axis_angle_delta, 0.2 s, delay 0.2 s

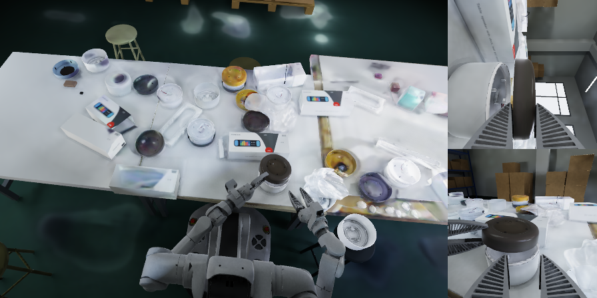R 450 -307 166, 87 35 -34, 37 -93 -1, 51. L 530 -154 144, 72 -69 -9, 6 -7 100, 36. Camera -112 25 1411, 53 3 -85, 10 -99 2

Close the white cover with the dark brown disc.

right position: 0.0 0.0 0.0; rotation: -0.83 0.23 0.51 0.1; gripper: 5.2
left position: 0.0 -0.5 0.1; rotation: -0.71 -0.38 -0.59 0.2; gripper: 2.5
